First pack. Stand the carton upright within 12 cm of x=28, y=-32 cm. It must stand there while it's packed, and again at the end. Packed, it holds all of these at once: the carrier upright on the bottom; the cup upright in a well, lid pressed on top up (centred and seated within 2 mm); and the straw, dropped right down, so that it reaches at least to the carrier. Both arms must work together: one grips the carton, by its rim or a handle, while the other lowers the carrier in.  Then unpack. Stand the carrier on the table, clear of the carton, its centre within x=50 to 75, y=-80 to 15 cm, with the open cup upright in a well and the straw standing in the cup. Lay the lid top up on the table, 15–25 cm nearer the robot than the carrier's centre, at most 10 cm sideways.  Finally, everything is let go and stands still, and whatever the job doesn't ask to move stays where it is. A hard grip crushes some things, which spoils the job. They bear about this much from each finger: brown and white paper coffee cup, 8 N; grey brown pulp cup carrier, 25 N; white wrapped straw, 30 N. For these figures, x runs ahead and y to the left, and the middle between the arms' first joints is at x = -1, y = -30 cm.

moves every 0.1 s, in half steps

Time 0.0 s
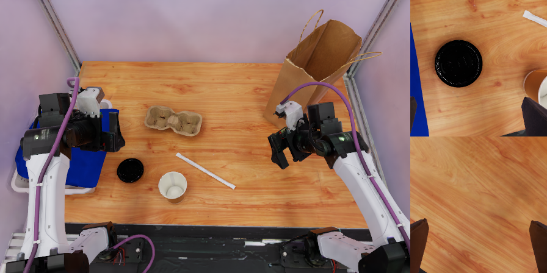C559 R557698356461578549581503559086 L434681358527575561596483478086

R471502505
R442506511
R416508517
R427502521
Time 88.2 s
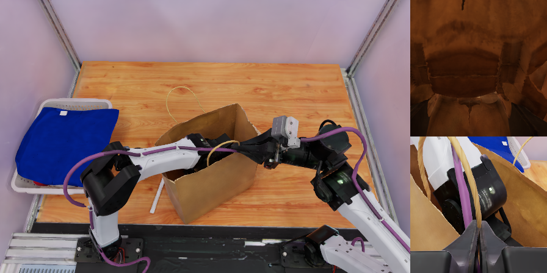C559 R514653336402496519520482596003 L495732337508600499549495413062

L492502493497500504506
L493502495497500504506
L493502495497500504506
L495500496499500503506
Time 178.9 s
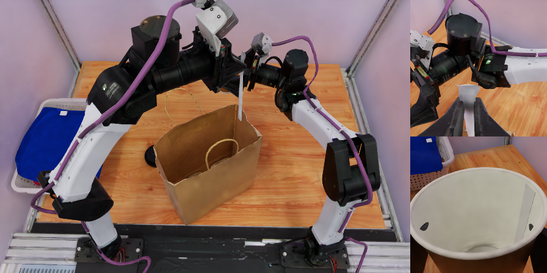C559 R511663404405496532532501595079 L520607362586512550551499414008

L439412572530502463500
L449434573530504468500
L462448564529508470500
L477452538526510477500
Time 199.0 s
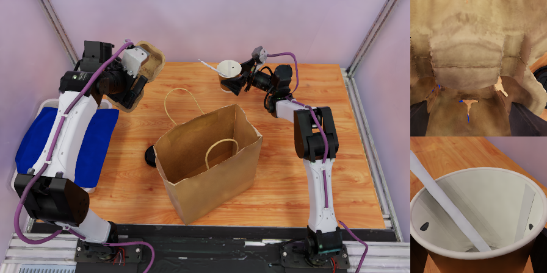C559 R518703439411491545544510589079 L445676397523573564579524443063

L530548543489492504505
L526536536492492502505
L529528537493492499505
L533516535493492499505
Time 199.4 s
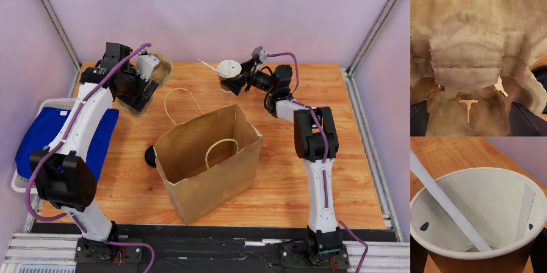C559 R518703439411491545544510589079 L449689401520581555579520442063

L543522541491494500505
L540520531491496500505
L538534520485496501505
L536534519484496500505
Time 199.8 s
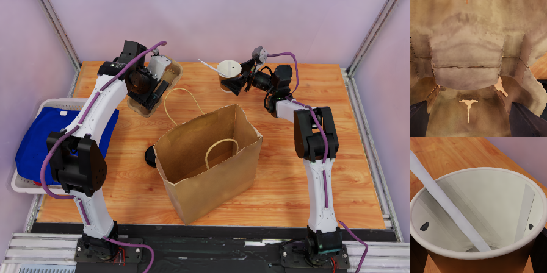C559 R518703439411491545544510589079 L455698406518586548579517441063

L544536526482496501505
L538528520486496499505
L538534516482496501505
L539534513480496502505
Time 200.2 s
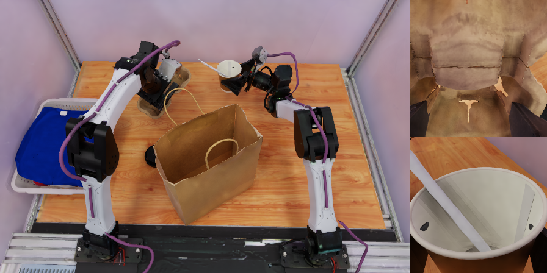C559 R518703439411491545544510589079 L460707410516591538579511440063

L545536523478496501505
L537532514482496501505
L532542505479496503505
L528542496476496502505
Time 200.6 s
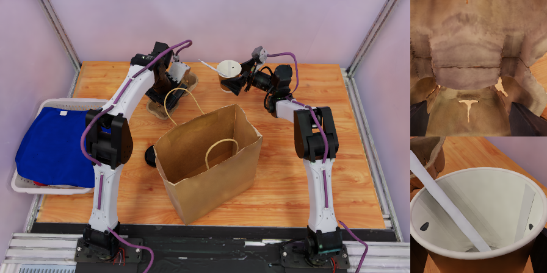C559 R518703439411491545544510589079 L466717414514595528579506439063

L532536508479496503505
L526526502482496501505
L515526485481498503505
L506516478483498502505
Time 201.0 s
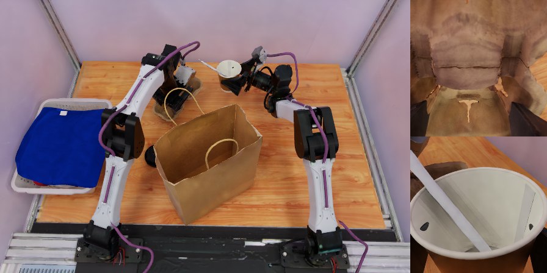C559 R518703439411491545544510589079 L469726416512597520579503439063

L505508484488498502505
L505508488491498500505
L505508488491498500505
L505500488493498499505
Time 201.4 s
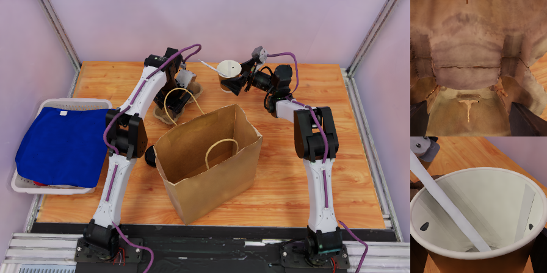C559 R518703439411491545544510589079 L469730415510598515579501439063

L507498492495498498505
L507498492496498497505
L507496492499498498505
L508498493501498497505
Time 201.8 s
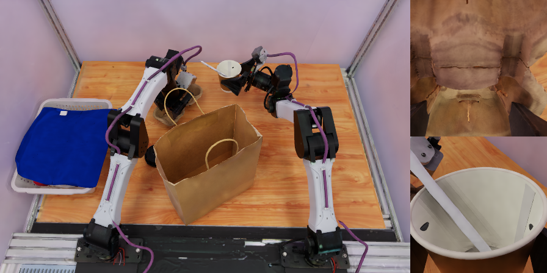C559 R518703439411491545544510589079 L469733415510599513580500439063

L508496493501498497505
L508484493501498497505
L508484493501498497505
L508484493501498497505
L508484493501498497505
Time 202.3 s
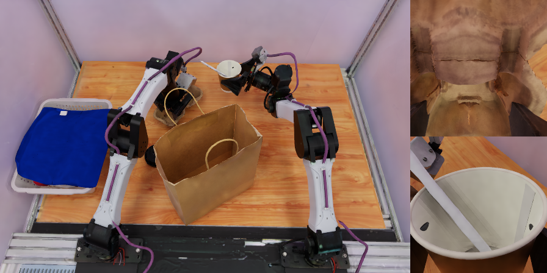C559 R518703439411491545544510589079 L469734415510599514580501439063

L508484493501498497505
L508484493501498497505
L508484493501500497505
L506486494501500497505
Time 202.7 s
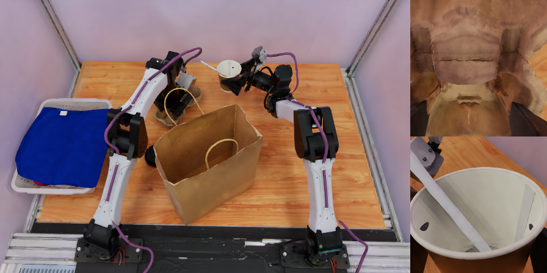C559 R518703439411491545544510589079 L469734414510599513580500440063

L505486497501500497505
L503486501501500497505
L501486502501500497505
L499486503501502497505
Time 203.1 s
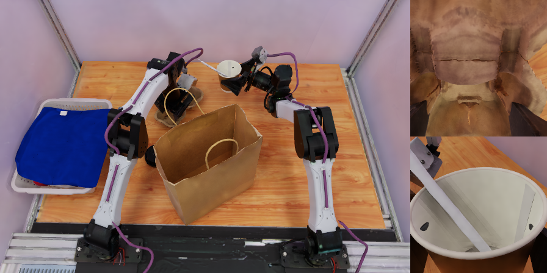C559 R518703439411491545544510589079 L470734413510599512580499440063

L498486505504502498505
L499488507504500498505
L497492506502500499505
L498492505502500499505
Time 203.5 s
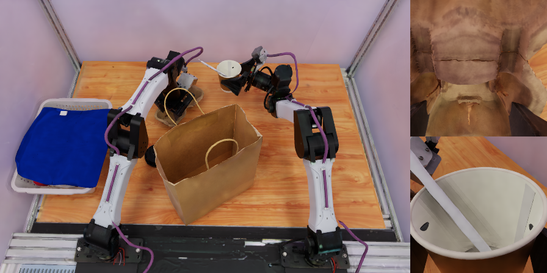C559 R518703439411491545544510589079 L470732414511599513580499440063

L498494505502502499505
L497506499498502501505
L498508496498502501505
L496508497498500501505
L497508499498500501505
L497508499498500501505
L497508499498500501505
L497508499498500501505
L499512498500500500505
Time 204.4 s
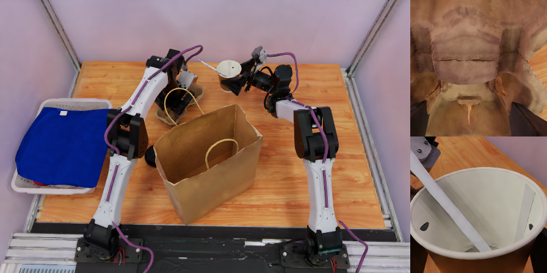C559 R518703439411491545544510589079 L471731414511598514580499440063

L500516500500500500505
L501510502500500500496
L504492511506500499500
L505484513508500498500
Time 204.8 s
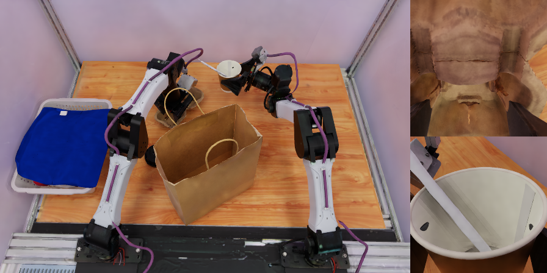C559 R518703439411491545544510589079 L470734413510599511580498440060

L505482513508500498500
L505462513510500497500
L505442513511500496500
R474502498500496500500 L500414513518498495500
R448504497500490500500 L496394509521498493500
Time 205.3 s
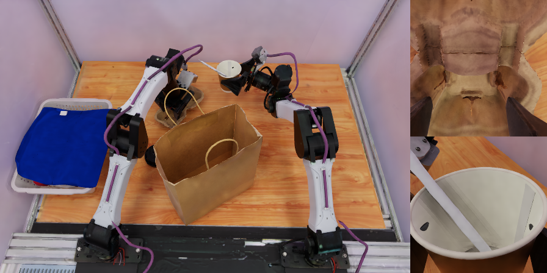C559 R518704439411491544543510590079 L471729414512598515580500440060

R432506496500488500500 L469396501519492494500
R426502497502486499500 L444404498518486495500
R430496497502488499500 L423422501516482496500
R441488500503490501500 L413440509514478497500
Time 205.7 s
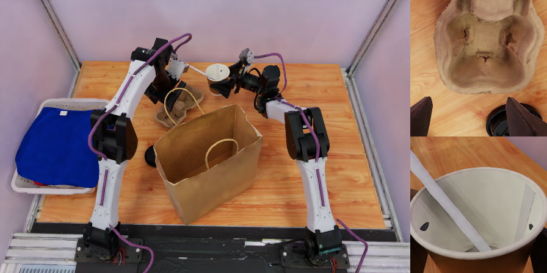C559 R507706437408492538537512592079 L463715412513597523583502444060

R446488502504490500500 L414450510515478499500
R446490502504490500500 L417452511515478499500
R457492501503492501500 L441460509513484500500
R454494500503490501500 L438454511515484499500
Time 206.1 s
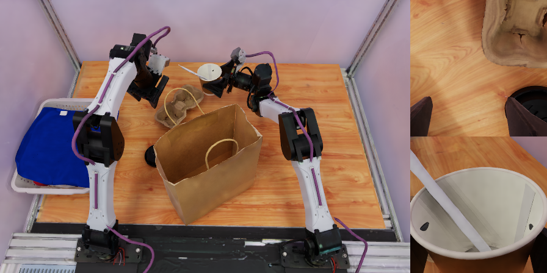C559 R500707437407491535534511594079 L451709412511596527588503452060

R452494499503490501500 L432454510513482500500
R445490500503488501500 L421452506513480500500
R452492496503490501500 L433458507512482500500
R451492493502490499500 L431456503512482500500
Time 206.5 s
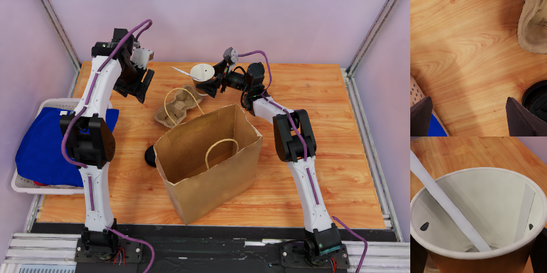C559 R494707438405491531530511595079 L441703413509594533592505461060

R451492493502490499500 L432456501512482500500
R448492497503490501500 L425456500510480501500
R454492495503490501500 L433460498509482500500
R458494493502490499500 L439462497507484501500
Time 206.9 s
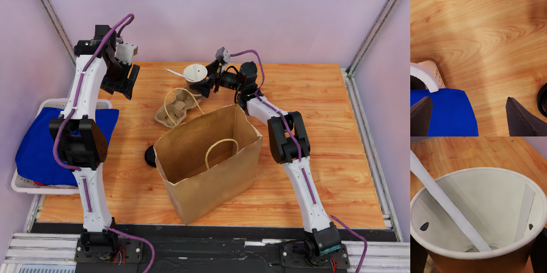C559 R488708437404491527526511596079 L430699413506593536595506469060

R465494494500492500500 L452462499507488501500
R469488497503492501500 L459460500509490500500
R471488497503492501500 L461458503510490501500
R473490497503494501500 L467462502509492500500
